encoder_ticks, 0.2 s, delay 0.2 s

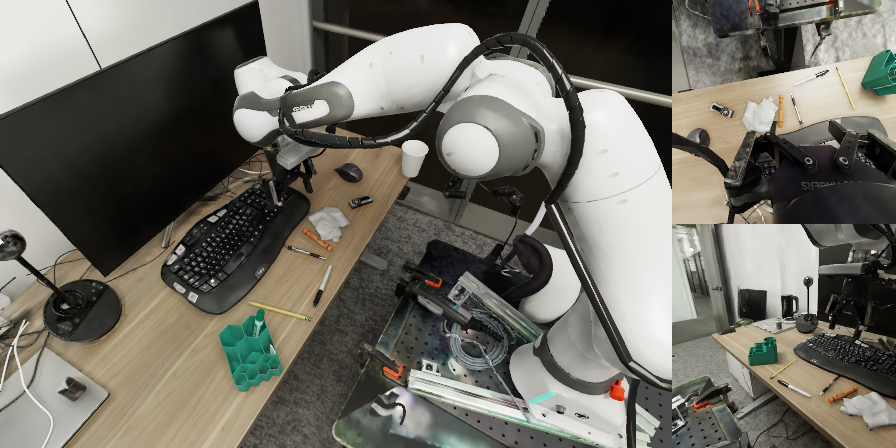R joints -6 44 3 -73 -1 100 3, 663 -37 188, -30 5 -95, 11 99 2, 88. Camera 235 444 837, 36 -55 -76, -84 -54 0
1978,2552,2085,1223,2034,3189,2081,88

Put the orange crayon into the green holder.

1954,2770,2080,1469,2020,3134,2070,88
